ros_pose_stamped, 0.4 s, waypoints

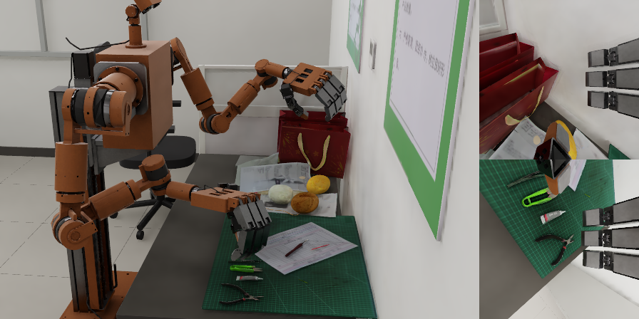R 383 -377 105, 0 -1 -100, -14 99 -1, 54, tips -134 -49 134, -154 -111 132, -132 -141 130, -108 -166 117. L 587 357 282, 14 44 -89, 98 7 19, 65, tips -132 57 132, -159 130 128, -133 156 127, -108 182 116. Camera 517 -1776 866, -10 93 -34, 99 10 0
right_pose: {position: {x: 0.3830, y: -0.3769, z: 0.1052}, orientation: {x: -0.072, y: 0.997, z: -0.007, w: 0.001}}
right_gripper: {position: 0.0542}
right_thumb: {thumb_x: -0.1339, thumb_y: -0.0488, thumb_z: 0.1345}
right_index: {index_x: -0.1539, index_y: -0.1112, index_z: 0.1317}
right_middle: {middle_x: -0.1320, middle_y: -0.1406, middle_z: 0.1302}
right_ring: {ring_x: -0.1080, ring_y: -0.1655, ring_z: 0.1173}
left_pose: {position: {x: 0.5871, y: 0.3573, z: 0.2823}, orientation: {x: -0.646, y: -0.726, z: -0.215, w: 0.097}}
left_gripper: {position: 0.0653}
left_thumb: {thumb_x: -0.1316, thumb_y: 0.0567, thumb_z: 0.1318}
left_index: {index_x: -0.1592, index_y: 0.1299, index_z: 0.1280}
left_middle: {middle_x: -0.1332, middle_y: 0.1562, middle_z: 0.1273}
left_ring: {ring_x: -0.1083, ring_y: 0.1816, ring_z: 0.1160}

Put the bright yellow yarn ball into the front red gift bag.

right_pose: {position: {x: 0.3832, y: -0.3769, z: 0.1054}, orientation: {x: -0.072, y: 0.997, z: -0.007, w: 0.001}}
right_gripper: {position: 0.0523}
right_thumb: {thumb_x: -0.1342, thumb_y: -0.0485, thumb_z: 0.1346}
right_index: {index_x: -0.1531, index_y: -0.1107, index_z: 0.1318}
right_middle: {middle_x: -0.1316, middle_y: -0.1403, middle_z: 0.1303}
right_ring: {ring_x: -0.1073, ring_y: -0.1649, ring_z: 0.1174}
left_pose: {position: {x: 0.5879, y: 0.3342, z: 0.2476}, orientation: {x: -0.654, y: -0.706, z: -0.240, w: 0.129}}
left_gripper: {position: 0.0652}
left_index: {index_x: -0.1595, index_y: 0.1302, index_z: 0.1281}
